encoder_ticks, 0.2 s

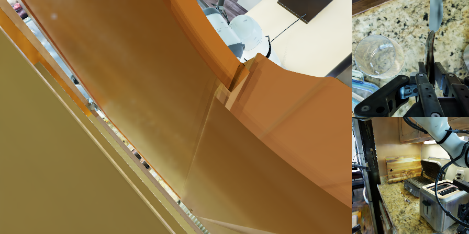R joints -16 32 -6 -94 2 100 1, 516 -206 366, -43 13 -89, 40 91 -6, 19. Camera 705 218 1484, -25 -25 -93, -72 70 0
1871,2417,1976,979,2067,3188,2062,19

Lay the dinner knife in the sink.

1870,2394,1976,960,2074,3185,2063,0
